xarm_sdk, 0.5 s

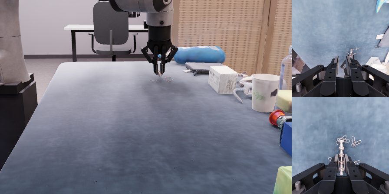R 494 337 41, 3 13 -99, 100 6 4, 11. L 412 592 225, 5 -59 -80, 100 9 0, 17. Camera 388 -736 258, 5 96 -29, 100 -5 2
right.set_servo_cartesian([493.6, 336.6, 41.3, 177.8, -7.5, 93.8])
right.set_gripper_position(107)
left.set_servo_cartesian([412.3, 591.6, 225.3, -179.9, 36.6, 95.2])
left.set_gripper_position(165)

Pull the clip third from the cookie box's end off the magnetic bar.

right.set_servo_cartesian([492.9, 342.9, 29.5, 180.0, -8.4, 95.5])
right.set_gripper_position(1)
left.set_servo_cartesian([412.1, 591.8, 225.5, -179.9, 36.6, 95.1])
left.set_gripper_position(168)
